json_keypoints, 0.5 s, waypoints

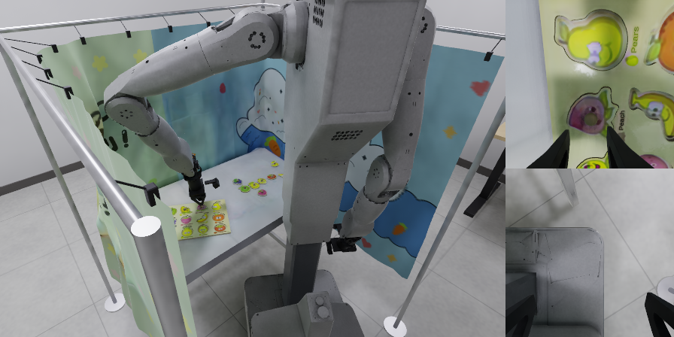R 85 -210 -210, 39 0 -92, 0 -100 0, 89. L 231 436 47, 6 -12 -99, -100 -8 -5, 31. Base. Head 17 69. Camera -868 325 968, 82 -10 -56, -12 -99 0
{"right": {"points": [38.7, -210.6, -99.5, 85.4, -155.9, -209.9, 85.0, -264.8, -210.3]}, "left": {"points": [224.1, 451.1, 166.1, 205.4, 434.5, 46.0, 256.1, 438.5, 48.4]}, "base": [0.0, 0.0, 0.000], "head": [0.303, 1.203]}

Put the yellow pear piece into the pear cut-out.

{"right": {"points": [39.0, -209.8, -99.6, 84.7, -155.8, -210.7, 83.9, -264.7, -210.7]}, "left": {"points": [238.2, 452.4, 181.7, 213.1, 437.9, 62.3, 265.8, 439.8, 62.6]}, "base": [0.0, 0.0, 0.001], "head": [0.303, 1.205]}
